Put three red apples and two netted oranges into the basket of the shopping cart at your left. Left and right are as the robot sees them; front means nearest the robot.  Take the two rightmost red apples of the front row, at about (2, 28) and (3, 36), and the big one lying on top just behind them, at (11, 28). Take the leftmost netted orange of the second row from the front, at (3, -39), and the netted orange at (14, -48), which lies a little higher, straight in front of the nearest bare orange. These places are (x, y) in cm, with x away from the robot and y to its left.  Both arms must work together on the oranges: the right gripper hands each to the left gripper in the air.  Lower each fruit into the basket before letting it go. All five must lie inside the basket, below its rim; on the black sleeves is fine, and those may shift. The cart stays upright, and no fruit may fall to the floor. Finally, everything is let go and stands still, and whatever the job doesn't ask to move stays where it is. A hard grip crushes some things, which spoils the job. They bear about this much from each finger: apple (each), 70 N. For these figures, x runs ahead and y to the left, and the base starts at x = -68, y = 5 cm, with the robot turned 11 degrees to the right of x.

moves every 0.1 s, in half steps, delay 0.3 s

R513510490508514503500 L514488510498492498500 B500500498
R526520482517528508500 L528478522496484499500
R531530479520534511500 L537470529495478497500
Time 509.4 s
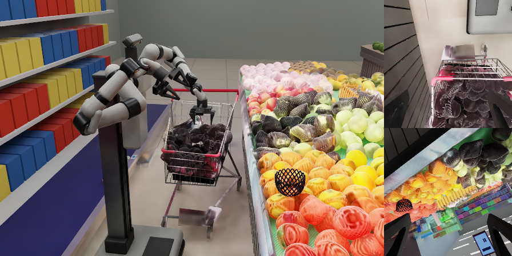C520 R496594612578562491541460582089e397620591 L518666714504600497402505518089e472581780

R530532481518534513500e526494484 L531476530496478499500
R528530482518534513500e528492482 L531478530495478497500e488470500
R528516482517534508500 L535476533495476497500e490466498
R526512482517534508500 L539466531495478495500
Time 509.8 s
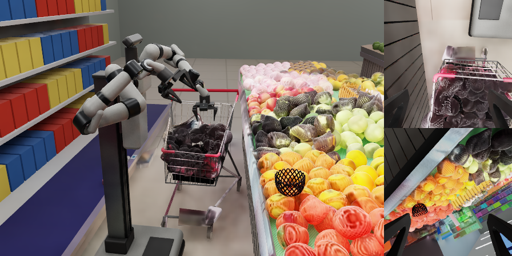C520 R501599607571569484560452564089e399619589 L523660717506600494400506508089e470578780

R526522486518532511500 L546460525495480493500
R527522488518532511500 L537470529493478497500
R527522488518532511500 L537472529493478497500
R525520488516532512500 L537472531495478495500
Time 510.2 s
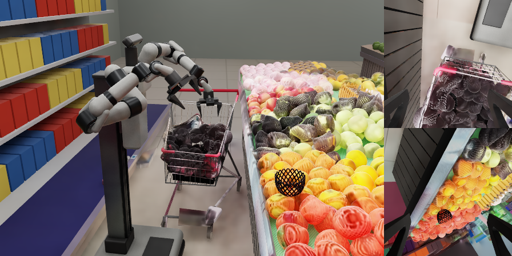C520 R506603602562575478576448539089e404615586 L529655723508599491401507492089e468574781

R525518488518532509500 L535474531495476497500
R525514488518534509500 L535472531495476497500
R524516486518534511500 L535472531495476497500e499486496
R525516488518532511500 L535470531495478497500e499486494
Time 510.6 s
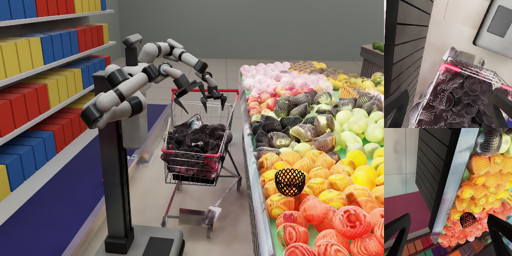C520 R511608599551583476586450512089e410609582 L536650728511599488403508477089e467571781

R525516488518532509500 L539466529495478497500
R525514488518534509500 L538466523495478497500
R525516490520534509500 L538470525495478497500
R525512490520532509500 L536470525495478495500
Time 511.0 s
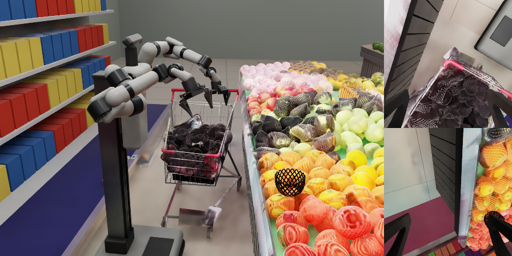C520 R516612595539589478589457483089e419601579 L543644735514598487408508461089e467570781

R525506490518532509500 L536470525493478495500
R525514490520532511500 L536470525493478497500
R525518492520532511500 L536470527496478499500
R527516490520534509500 L536470523495478497500
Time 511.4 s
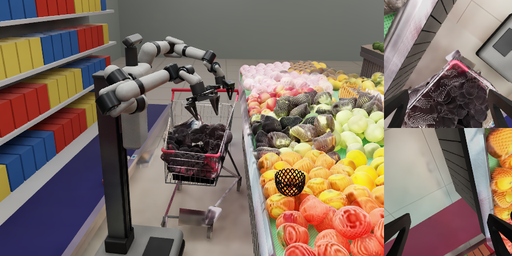C520 R521616591529594483583466456089e428594578 L549638740518597485415508448089e468569780

R528520488520534509500 L536468521493480497500
R528524486520532511500e546452511 L534470523493480497500
R527526488518530511500e545454514 L532472524495480497500
R517504493509520505500 L520482511498488498500
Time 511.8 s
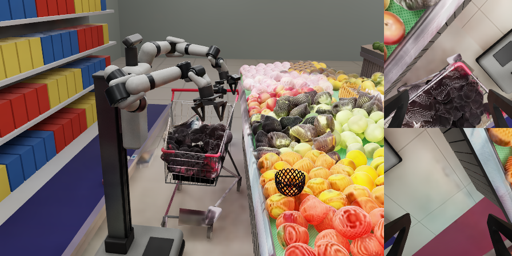C520 R526618588520598492571480433089e436586579 L556632746522596485424508435089e470569780

R522490497504516499500 L520484509498490498500
R518508497509518505500 L520484509496488499500
R517514493509518507500e528478512 L520482511496488499500
R512516498509514507500e522478511 L515486508498492498500
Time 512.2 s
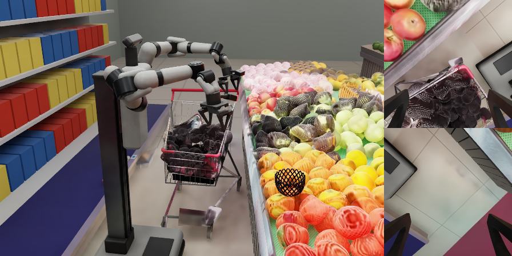C520 R530622585514599500559492420089e443581581 L561629750525596485431507428089e471570779

R512506496507510503500 L513490504498494500500
R514494498504508499500 L513490504498494500500
R510500500502508502500 L510490502498494498500
R508508501503508504500 L510490502e503490491
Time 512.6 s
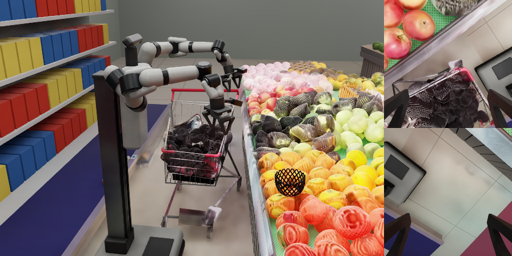C520 R532626583510599505550500413089e448579582 L564626752527595485436505423089e473570778

R508508501505506503500 L509492507500494500500e504488489
R508506501505506503500e513484508 L511490504
R505504503e509484507 L510488497
R505498503 L504496497
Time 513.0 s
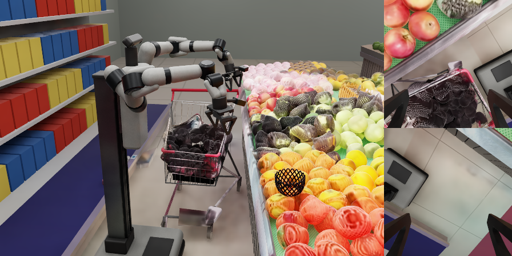C520 R534626582510599507545502411089e450578583 L565625754527595485439504421089e474569777

R507488505
R505490505
R505492505
R505492505
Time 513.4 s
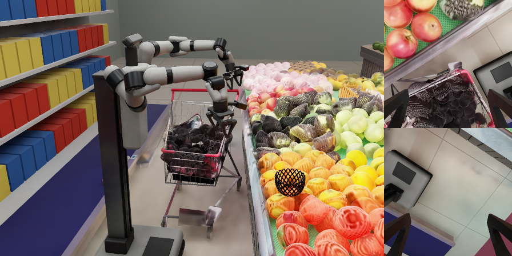C520 R534628582508599509543505410089e451577584 L566624753528595484440504420089e474568776

R505494503
R502496502
hold
hold
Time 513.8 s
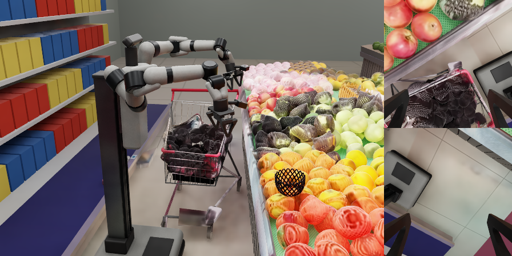C520 R534627582508599509543504410089e451577584 L566624753527595485440504420089e474568776

hold
B505499502
B510498503
B514497505
B518496505
B519495505
